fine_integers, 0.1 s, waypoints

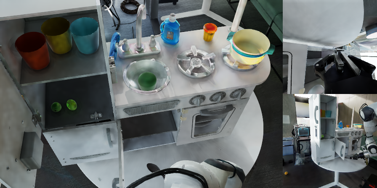R 461 -256 115, 80 36 -48, -40 91 2, 13. Camera 151 -1 1200, 54 -25 -81, -44 -90 -1
46091,-25635,11510,-4214,20393,2714,1294

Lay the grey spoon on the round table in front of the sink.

46763,-27650,7679,-3899,20340,2377,0
